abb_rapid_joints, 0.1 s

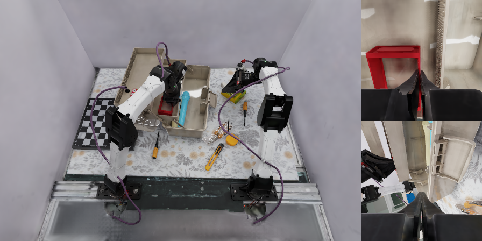R joints -6 135 124 -72 -66 8, 455 -191 172, 14 90 -42, -6 -41 -91, 0. L joints -35 120 121 -71 -9 -25, 375 60 163, 36 -6 -93, -13 -99 1, 2. Camera -190 -3 947, 52 3 -86, 1 -100 -2
T_ROB_R: MoveAbsJ [-5.6,135.1,124.1,-71.8,-65.6,8.1], vmax, fine, tool0;
T_ROB_R: g_MoveTo 0.0;
T_ROB_L: MoveAbsJ [-34.6,120.3,120.8,-71.5,-8.8,-25.0], vmax, fine, tool0;
T_ROB_L: g_MoveTo 2.4;

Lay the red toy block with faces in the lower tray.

T_ROB_L: MoveAbsJ [-34.0,117.9,116.8,-65.5,-11.6,-24.8], vmax, fine, tool0;
T_ROB_L: g_MoveTo 0.0;
